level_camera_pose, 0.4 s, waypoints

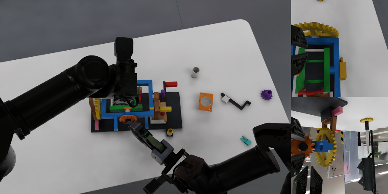R -49 949 277, -73 3 68, -1 -100 4, 27. L -102 886 350, -22 95 21, 97 22 3, 13. Camera 1099, 0 93 37, 100 0 0
R488737319427503568499400504027 L475722338478595521597522503013

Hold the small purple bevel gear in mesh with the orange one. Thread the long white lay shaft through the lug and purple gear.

R493737314426504568499400504028 L476718337478595521598522502012
